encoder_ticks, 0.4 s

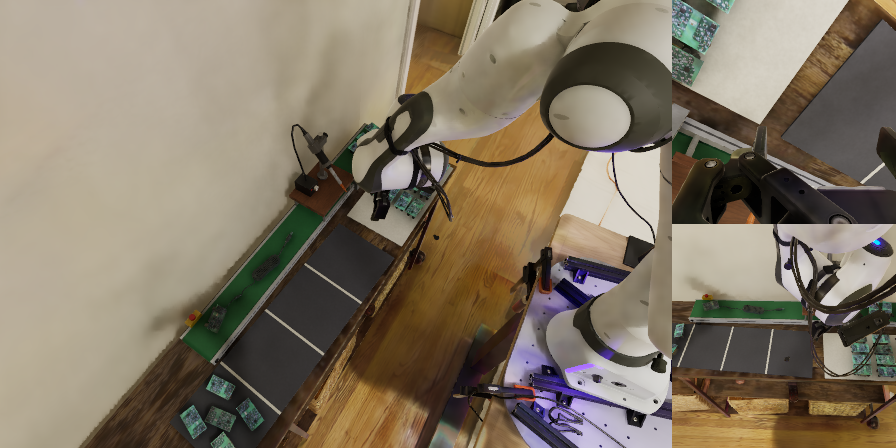R joints -3 32 -6 -128 40 163 -77, 526 -103 133, 10 11 -99, -51 86 5, 81. Camera 311 430 993, 27 -43 -86, -85 -53 0
2010,2409,1982,589,2503,3901,1175,81

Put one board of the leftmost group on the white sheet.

2009,2383,2054,553,2523,3932,1094,81
